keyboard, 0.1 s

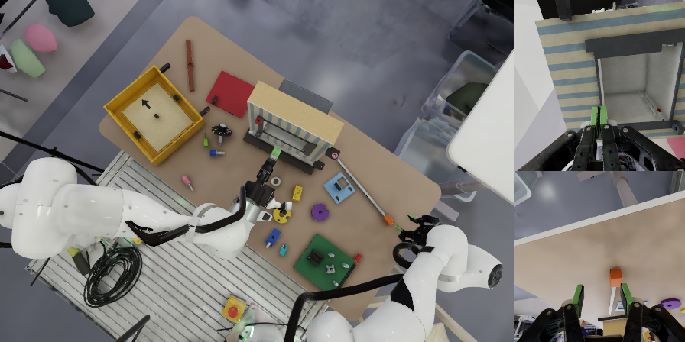R 516 1213 -20, -30 87 39, -79 0 -62, 50. L 54 1005 195, 47 0 88, 0 100 0, 0. Camera 1267, 0 99 14, 100 0 0

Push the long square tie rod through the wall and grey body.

R> a5 L> x1
